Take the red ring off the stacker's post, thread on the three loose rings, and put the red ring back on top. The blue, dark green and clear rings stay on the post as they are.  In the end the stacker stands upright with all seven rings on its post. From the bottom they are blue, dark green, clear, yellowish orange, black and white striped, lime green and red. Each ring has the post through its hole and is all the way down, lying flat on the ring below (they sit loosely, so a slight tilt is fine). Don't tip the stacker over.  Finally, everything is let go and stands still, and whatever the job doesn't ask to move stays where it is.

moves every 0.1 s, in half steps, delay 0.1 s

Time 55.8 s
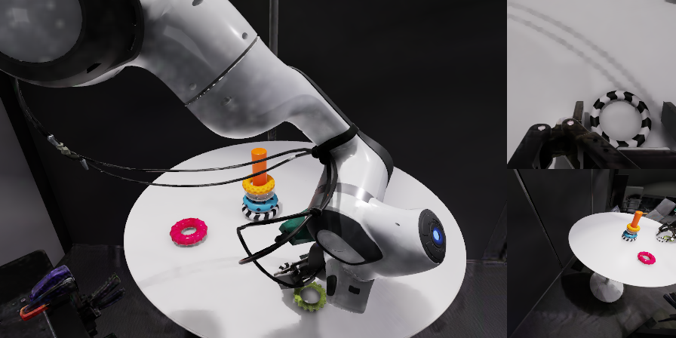C529 R515634377454572553577501564077e454507336

R501510498
R496508499
R497504497
R497500497
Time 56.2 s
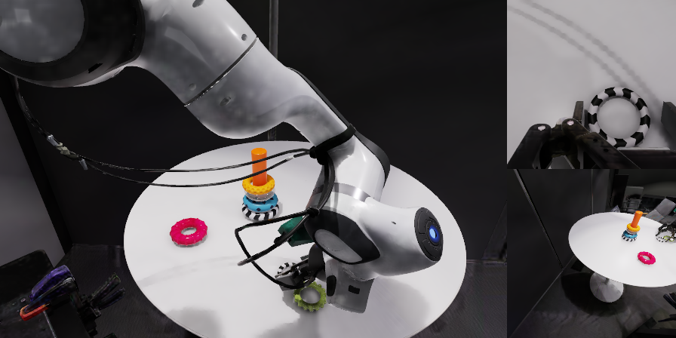C529 R515635377456573552576500565077e454507336

R499498497
R501496498
R501496498
R501496498
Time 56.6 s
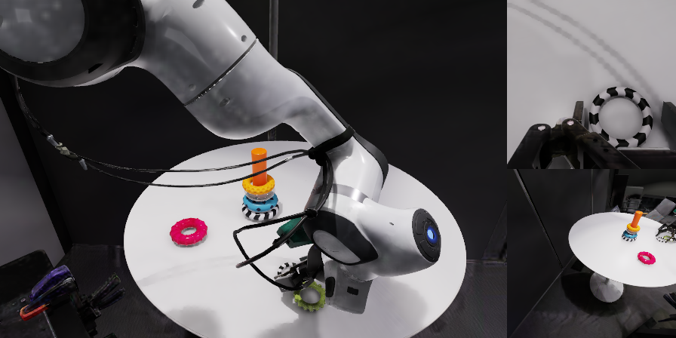C529 R515636377456573552576500565077e454507337

R501496498
R499496497
R498496499
R498496499
R497496501
R497496501
R497496501
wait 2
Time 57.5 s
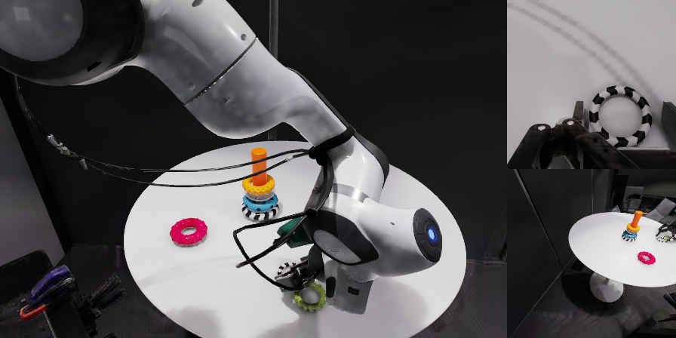C529 R515635377456573552576500565077e454507337

hold
hold
hold
R500500500502500501486
R500500500502500501486
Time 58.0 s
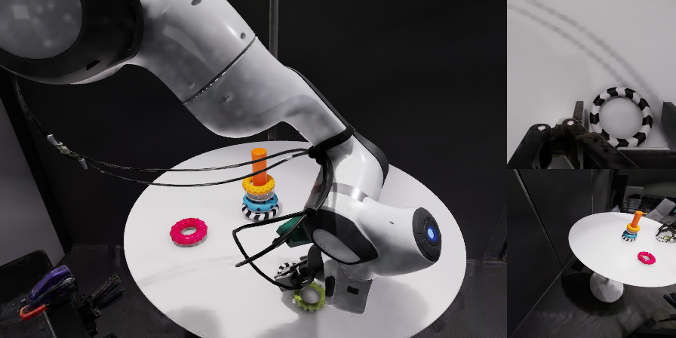C529 R515635377456573552576500565076e454507337

R500500500502500501463
R500500500500500500473
R500500500500500500475
R500500500500500500478
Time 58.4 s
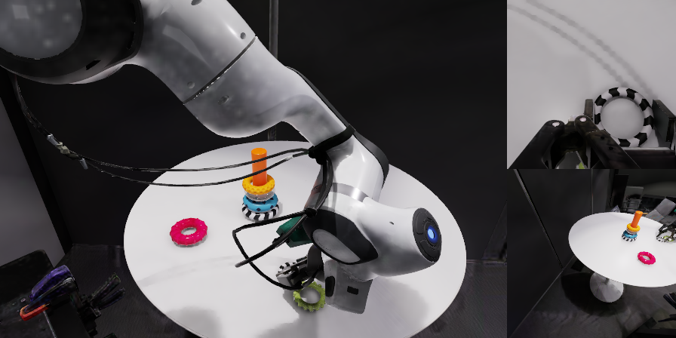C529 R515635377456573552576499565060e454506337

R500500500500500500478
R500500500500500500478
R500490500
R500478500
R499446504
R496416505
R488384528
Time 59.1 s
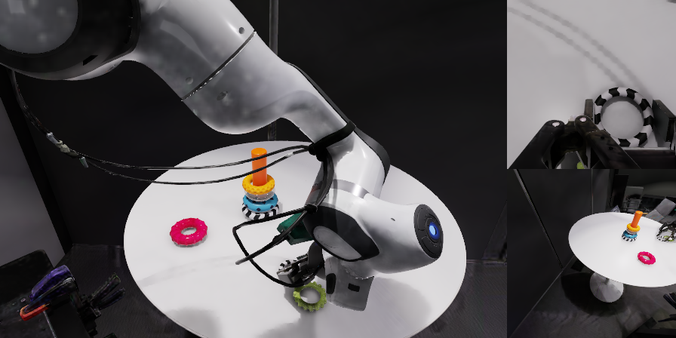C529 R516632378456573553576499565060e453504336

R479364550
R467352577
R457350595492500504490
R452352602492500504490
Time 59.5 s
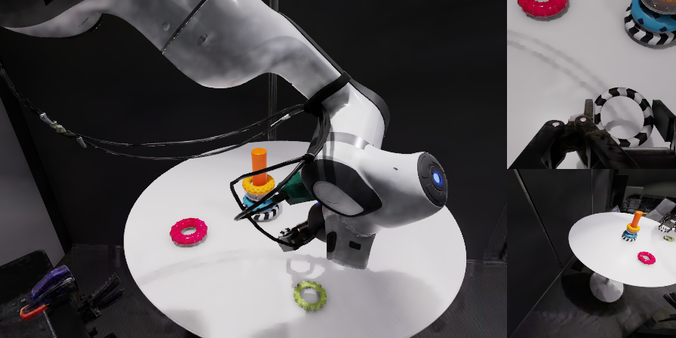C529 R515613386457572555575496565060e447494337

R452354602492500504490
R454358598490502505490
R456360597490502505490
R455380605490502503490
